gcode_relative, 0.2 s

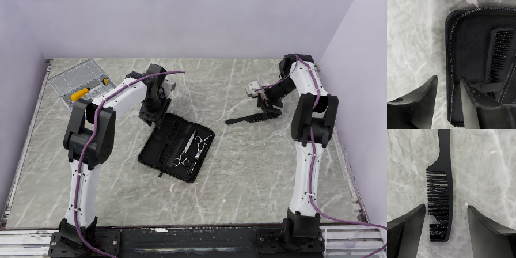R 462 -280 31, -10 55 -83, 98 22 2, 54. L 406 117 37, 21 -15 -97, -40 -91 5, 30. Camera -167 25 960, 51 -4 -86, -2 -100 4

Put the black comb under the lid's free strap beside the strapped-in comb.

T1 G91 G1 X0.4 Y-0.1 Z0.7 A0.0 B-0.1 C0.1 S54.8
T2 G91 G1 X0.0 Y0.0 Z0.0 A0.0 B0.0 C0.0 S30.2
